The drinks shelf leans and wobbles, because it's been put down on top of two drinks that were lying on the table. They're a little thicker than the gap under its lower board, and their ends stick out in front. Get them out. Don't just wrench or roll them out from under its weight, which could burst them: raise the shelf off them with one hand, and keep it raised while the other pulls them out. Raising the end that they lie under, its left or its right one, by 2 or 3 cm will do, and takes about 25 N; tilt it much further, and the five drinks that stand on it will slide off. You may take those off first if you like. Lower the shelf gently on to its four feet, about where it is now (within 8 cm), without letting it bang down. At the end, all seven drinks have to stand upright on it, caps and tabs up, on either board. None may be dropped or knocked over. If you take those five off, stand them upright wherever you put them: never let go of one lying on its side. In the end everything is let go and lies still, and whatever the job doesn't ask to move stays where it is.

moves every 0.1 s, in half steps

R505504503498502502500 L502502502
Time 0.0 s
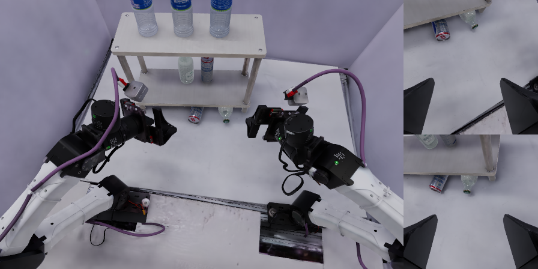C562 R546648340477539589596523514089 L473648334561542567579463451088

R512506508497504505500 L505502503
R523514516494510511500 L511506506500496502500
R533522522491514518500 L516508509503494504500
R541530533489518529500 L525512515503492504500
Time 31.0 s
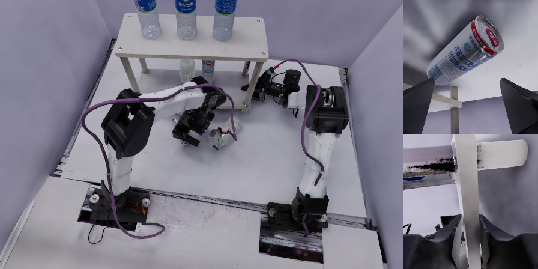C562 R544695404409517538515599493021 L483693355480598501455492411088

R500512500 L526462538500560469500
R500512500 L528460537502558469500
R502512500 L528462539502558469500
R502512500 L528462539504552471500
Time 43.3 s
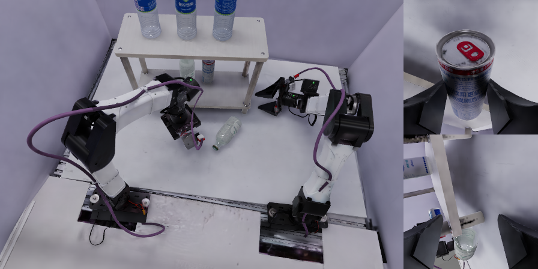C562 R561698392424540552538591485073 L481687357513599502417512445049

R530432433546484452500 L501480496496458460490
R529428437548482452500 L503488493494458458490
R525424442548476452500 L505494495494456456490
R522420445548474452500 L510492500495456454490
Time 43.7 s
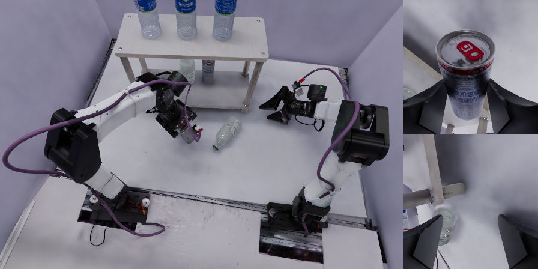C562 R566698378435556551561579493074 L479682356529595506432525431049

R516416448548468454500 L515490503497458452490
R512418449546466454500 L518486507498458449490
R507422450543462457505 L521484512498458447490
R501426451539460460505 L521484514498458447490
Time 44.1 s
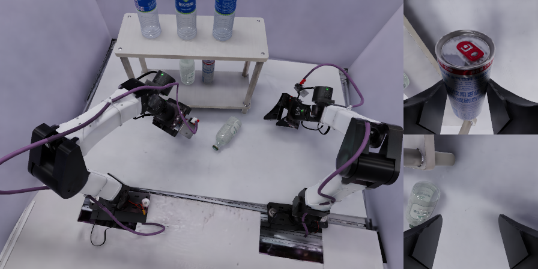C562 R570695368444566549578563505075 L478678355543589513450536421049

R493430454537456462500 L521480516500458447490
R483432456536452465500 L524478518502460447490
R474434458534446467500 L524474520502460445490
R470436463533446471500 L525472524503460444490
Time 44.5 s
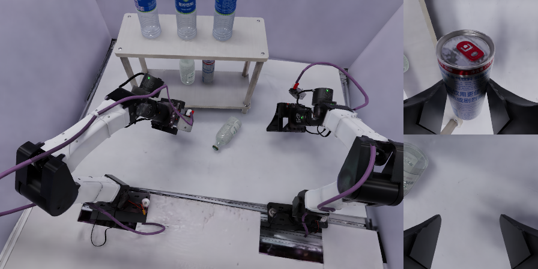C562 R572692355453578541588541525078 L478674355558578525477544413049

R465438468532444474500 L524470528503460442490
R462440473530444478500 L522468530505460442490
R455442478529442480500 L523464532505460442490
R452442485530442484500 L523460534507462442490
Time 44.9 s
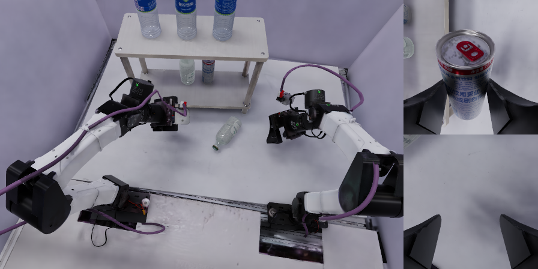C562 R569692345458586530585525547078 L478671356566565538505546411049

R448440494530442488500 L521456537509462441490
R445438502533442492500 L519454537509462441490
R443436511533440494500 L516452540511460443490
R439434520534440497500 L512450542511460443490
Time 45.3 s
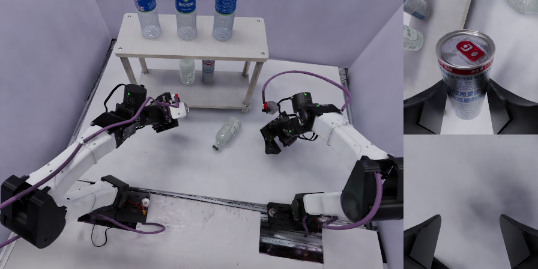C562 R566692338463591518571515569078 L478668357570551550530542415049

R434432527535440499500 L507450548514458444490
R430436530533442502500 L504448550514456444490
R427440533531442504505 L500448553516454444490
R425444533527442505505 L498446553518454444490
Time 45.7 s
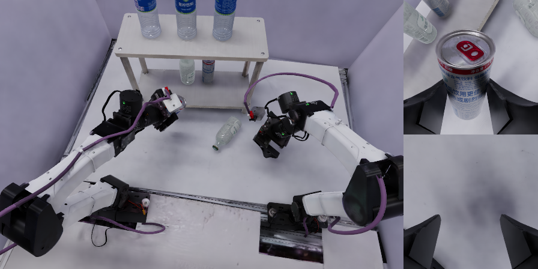C562 R561690336469594511550507586081 L477666360567538564554534423049

R424450537525442505500 L496448552519454441490
R420452538526442507500 L494450552521456441490
R418454538524442508500 L495454550521456441490
R416454539524442510500 L493454548523456441490
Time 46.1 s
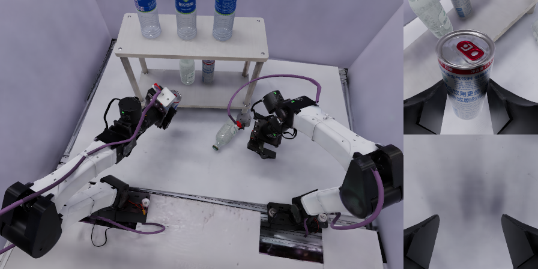C562 R557690336476597504524502597083 L475666364558526577574523437049

R413454543522442510500 L495460546523456441490
R413458543522442510500 L494466542523456442490
R411458544520442510500 L493468536522460447490
R410460542520442510500 L492462530525462448490
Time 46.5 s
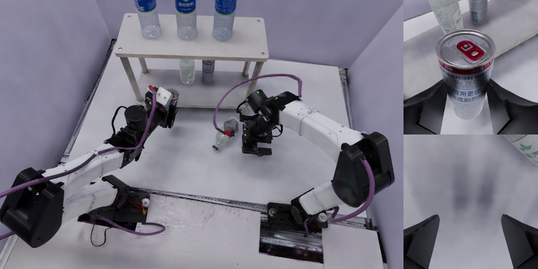C562 R551690338483599500497499600083 L474669367546517587587511451049

R409460544518444511500 L491454526526470454490
R409462546518444511500 L492454520525474461490
R407464547516444509500 L495454515522482467490
R407464547514444509500 L496456511521488473490
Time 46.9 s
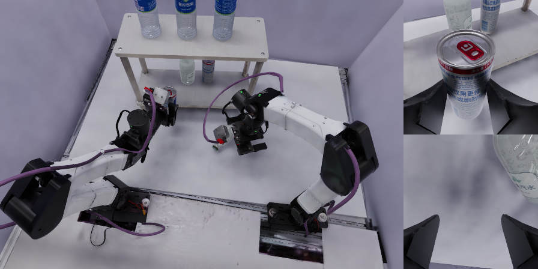C562 R545691342493600499469499595083 L473668369539510592592504461049

R407466547512444510500 L498462509518492478490
R407466547512444510500 L499468506517494480490
R409468546510444508500 L499472506515496483490
R411468544510444508500 L501474506515496483490
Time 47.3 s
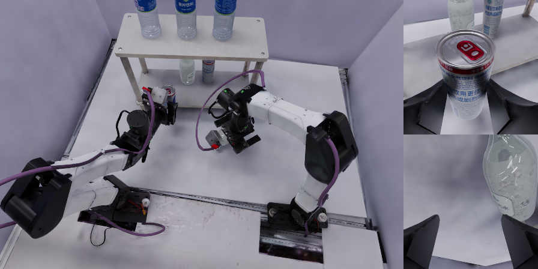C562 R539691346501600498448502585083 L473667370537508593593503463049

R421468534507460515500 L501472506515498485490
R428468530507464515505 L503464506516498487490
R430468528505468517505 L503454506518500486490
R426468529505470517500 L503450506518500486490
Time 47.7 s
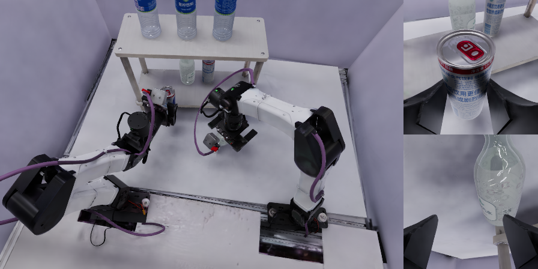C562 R535692351509600499431507572087 L473668370536506593593501464049

R429470524504476520500 L503458506516500489490
R432470519504480520500 L503468504511500494490
R434468519504480520500 L500480502507500497490
R433468521504480520500 L500490500
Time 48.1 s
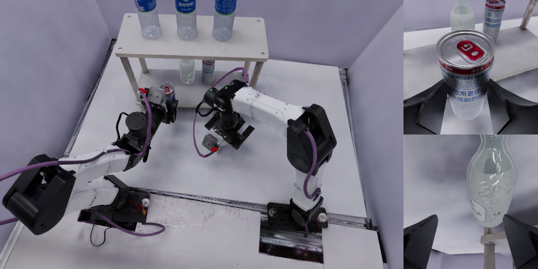C562 R533692353513599500424510565087 L473664370536500593593499464049

R434470517504484522500 L500496500
R438470514505486524500
R440470514503488524500
R439470512503492526500
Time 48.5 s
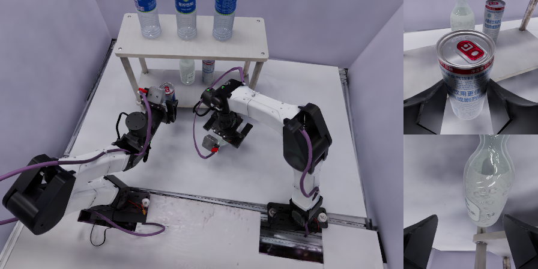C562 R532692354516599500420513559087 L473664370536500593593499464049

R439470512503494526500
R442470507503498528500
R444470507503498528500
R442470507505500527500
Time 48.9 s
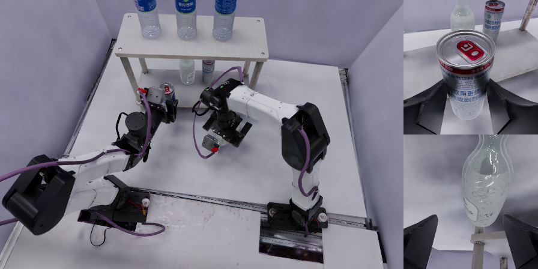C562 R531692355516599500419513558087 L473664370536499593593499464049

R442470507505500527500
R446472504503500528500
R457480500501502524500
R471488497499502518500
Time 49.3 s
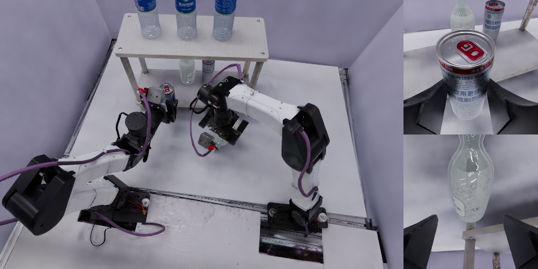C562 R527690356510599502418507557087 L473664370536499593593499464049

R481490498499502515500
R487488498500502510500
R494488499501502506500
R498490500
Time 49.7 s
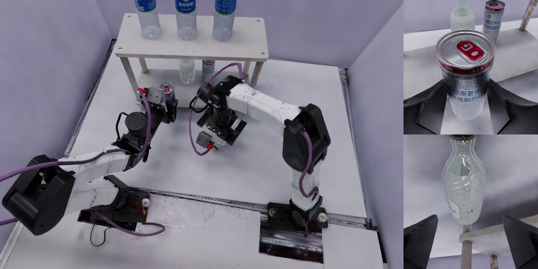C562 R524689356505600501418503557087 L473664370536499593593499464049

R502494502
hold
hold
hold
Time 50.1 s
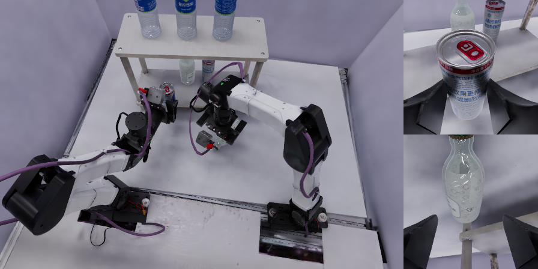C562 R524688356504600502418502558087 L473664370536500593593499464049

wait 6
R506510499 L503502507
R508520498498500500500 L507504515
R510544498 L515512536
R515568495496500503500 L523516557
R513580493 L533506577505500495490
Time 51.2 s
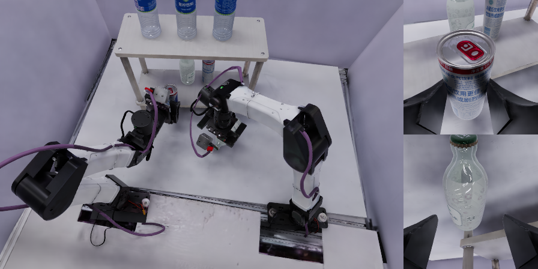C562 R525694355505600501419503558087 L475671374536506593593501464049

R508578500 L538490588511500492490
R499560506 L532472579516500489490
R497552507 L529470576516502489490
R500546502 L525474566514502489490
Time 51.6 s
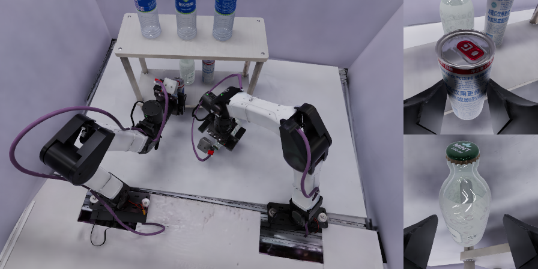C562 R525699356503600504419500558087 L480673385536506593593501464049

R504546497 L524482563512502489490
R507544495494500499500 L520484549511502492490
R509540492493500497493 L516490540509502492490
R511538492491500498493 L511490535509500492490
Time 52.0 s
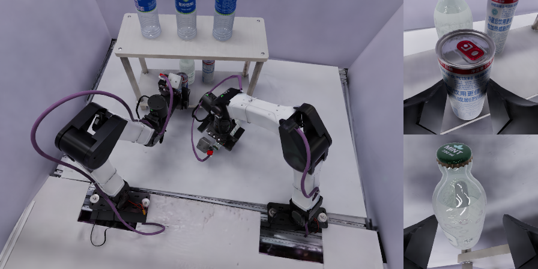C562 R524700356501600505419498558084 L483675391537504593593501463049

R512538489491498496495 L509490535509500492490
R514538487491498496500 L506492531507500493490
R514538487491500496500 L503488528507500493490
R512534489491500496493 L503492524507500493490
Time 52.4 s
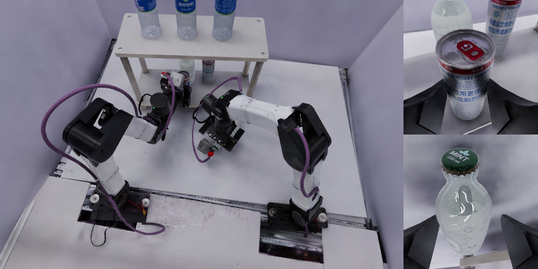C562 R526703355502600503419500559080 L485676394537503593593501463049

R505522495493498497494 L502498520507500493490
R500510498498498500495 L501500516507500493490
R498502498500498502492 L501502514505500495490
R498500498500498502493 L498504513
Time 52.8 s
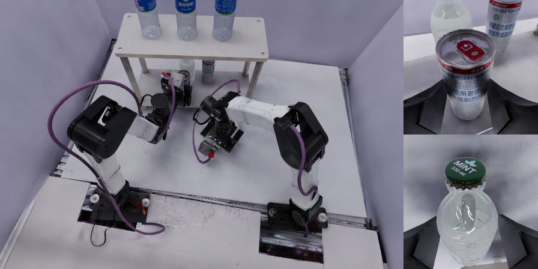C562 R526706355503600501419502558070 L485676395537500593593500463049

R498496500500500500463 L498504511
R498494500500500500467 L498504511
R498494502500500500477 L498504509
R496494503502500502480 L498504509
